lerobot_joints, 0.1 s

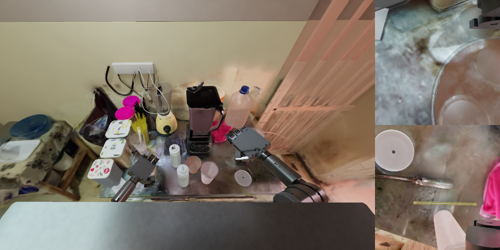R joints -125 111 -151 147 -42 -53 142, 368 -246 285, 8 -21 -97, -99 6 -9, 95, tips -60 -41 149, -88 -147 147, -64 -168 144, -6 -90 64. L joints -71 -70 -55 94 -82 19 -83, 342 239 69, -12 25 -96, 99 9 -10, 116, tips -61 53 145, -89 182 129, -69 211 123, -11 105 32. Torso joints 399. Base. Head 0 49. Camera 60 1 818, 66 0 -75, 0 -100 0
{"right_j1.pos": -125.4, "right_j2.pos": 111.1, "right_j3.pos": -151.3, "right_j4.pos": 146.8, "right_j5.pos": -42.1, "right_j6.pos": -52.6, "right_j7.pos": 141.8, "right_grip.pos": 77, "right_thumb_x.pos": -59.6, "right_thumb_y.pos": -40.7, "right_thumb_z.pos": 149.3, "right_index_x.pos": -87.7, "right_index_y.pos": -147.4, "right_index_z.pos": 146.8, "right_middle_x.pos": -64.1, "right_middle_y.pos": -167.8, "right_middle_z.pos": 144.2, "right_ring_x.pos": -5.6, "right_ring_y.pos": -90.0, "right_ring_z.pos": 63.6, "left_j1.pos": -70.9, "left_j2.pos": -69.8, "left_j3.pos": -55.5, "left_j4.pos": 94.3, "left_j5.pos": -82.4, "left_j6.pos": 18.7, "left_j7.pos": -83.1, "left_grip.pos": 90, "left_thumb_x.pos": -61.0, "left_thumb_y.pos": 52.9, "left_thumb_z.pos": 145.1, "left_index_x.pos": -88.9, "left_index_y.pos": 182.4, "left_index_z.pos": 128.6, "left_middle_x.pos": -68.6, "left_middle_y.pos": 210.8, "left_middle_z.pos": 123.1, "left_ring_x.pos": -11.1, "left_ring_y.pos": 104.9, "left_ring_z.pos": 32.3, "t1.pos": 398.9, "forward.pos": 0.0, "left.pos": 0.0, "turn_left.pos": 0.0, "pan.pos": 0.0, "tilt.pos": 48.7}

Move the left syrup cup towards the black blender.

{"right_j1.pos": -125.4, "right_j2.pos": 111.1, "right_j3.pos": -151.3, "right_j4.pos": 146.8, "right_j5.pos": -42.1, "right_j6.pos": -52.6, "right_j7.pos": 141.8, "right_grip.pos": 78, "right_thumb_x.pos": -59.2, "right_thumb_y.pos": -41.3, "right_thumb_z.pos": 149.0, "right_index_x.pos": -87.4, "right_index_y.pos": -146.9, "right_index_z.pos": 146.7, "right_middle_x.pos": -63.8, "right_middle_y.pos": -167.3, "right_middle_z.pos": 144.2, "right_ring_x.pos": -5.6, "right_ring_y.pos": -90.1, "right_ring_z.pos": 63.8, "left_j1.pos": -70.8, "left_j2.pos": -69.8, "left_j3.pos": -55.5, "left_j4.pos": 94.3, "left_j5.pos": -82.5, "left_j6.pos": 18.7, "left_j7.pos": -83.1, "left_grip.pos": 90, "left_thumb_x.pos": -61.0, "left_thumb_y.pos": 52.8, "left_thumb_z.pos": 145.1, "left_index_x.pos": -88.7, "left_index_y.pos": 182.2, "left_index_z.pos": 128.7, "left_middle_x.pos": -68.4, "left_middle_y.pos": 210.5, "left_middle_z.pos": 123.2, "left_ring_x.pos": -11.1, "left_ring_y.pos": 104.9, "left_ring_z.pos": 32.3, "t1.pos": 398.9, "forward.pos": 0.0, "left.pos": 0.0, "turn_left.pos": 0.0, "pan.pos": 0.0, "tilt.pos": 48.7}
